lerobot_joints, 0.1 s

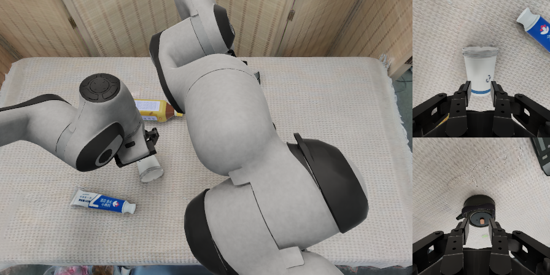R joints 40 47 -34 -77 5 94 -84, 620 -156 154, -32 -39 -86, 74 -68 3, 30. L joints 56 20 -66 -137 31 141 80, 483 140 118, 1 1 -100, -33 94 1, 30. Camera 197 -29 856, 39 -3 -92, -7 -100 0
{"right_j1.pos": 39.6, "right_j2.pos": 46.8, "right_j3.pos": -34.3, "right_j4.pos": -77.4, "right_j5.pos": 4.6, "right_j6.pos": 94.4, "right_j7.pos": -84.2, "right_grip.pos": 35, "left_j1.pos": 55.5, "left_j2.pos": 20.5, "left_j3.pos": -66.3, "left_j4.pos": -137.0, "left_j5.pos": 31.4, "left_j6.pos": 141.3, "left_j7.pos": 80.3, "left_grip.pos": 35}

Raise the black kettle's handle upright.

{"right_j1.pos": 35.8, "right_j2.pos": 52.8, "right_j3.pos": -31.1, "right_j4.pos": -70.2, "right_j5.pos": 4.8, "right_j6.pos": 92.2, "right_j7.pos": -85.5, "right_grip.pos": 35, "left_j1.pos": 55.4, "left_j2.pos": 21.0, "left_j3.pos": -66.1, "left_j4.pos": -136.7, "left_j5.pos": 31.3, "left_j6.pos": 141.3, "left_j7.pos": 80.5, "left_grip.pos": 35}
